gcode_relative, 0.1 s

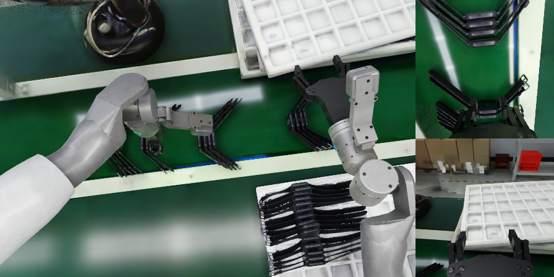R 573 -242 219, 97 11 -23, 12 -99 1, 72. L 504 114 63, 0 1 -100, -100 7 0, 38. Camera 295 -39 863, 24 5 -97, -11 -99 -8

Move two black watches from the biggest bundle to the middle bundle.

T2 G91 G1 X0.3 Y1.7 Z0.3 A-0.1 B0.0 C0.2 S38.0
